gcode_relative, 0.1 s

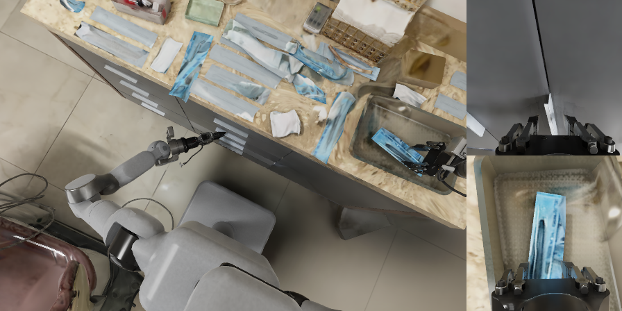R 545 -369 862, 16 21 -96, 99 -8 15, 46. L 426 203 458, 70 -70 -17, 12 -12 98, 35. Camera 202 57 1676, 13 5 -99, 45 -89 1

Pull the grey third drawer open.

T1 G91 G1 X0.0 Y0.0 Z0.0 A0.0 B0.0 C0.0 S39.1
T2 G91 G1 X-0.4 Y0.3 Z-0.3 A0.0 B0.0 C0.0 S35.8
